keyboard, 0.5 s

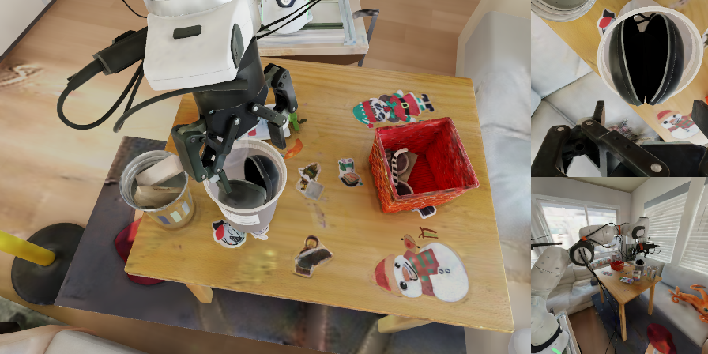R -19 371 205, 17 95 -25, 72 6 69, 88. Camera 557, -1 89 46, 100 1 0

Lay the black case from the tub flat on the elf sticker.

> f30 i2 q1
